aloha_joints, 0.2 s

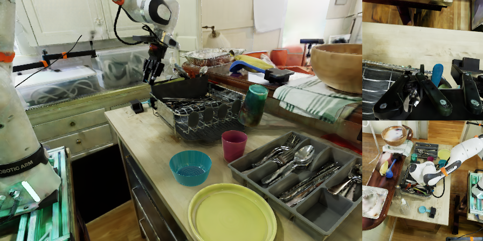R joints 11 20 11 -99 3 93 15, 477 214 175, -46 -5 -89, -12 99 1, 56. Camera 190 -641 404, 41 80 -44, 87 -48 -6
[0.191, 0.350, 0.196, -1.728, 0.051, 1.625, 0.255, 0.63]

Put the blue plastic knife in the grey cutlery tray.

[0.191, 0.350, 0.196, -1.728, 0.051, 1.623, 0.255, 0.18]
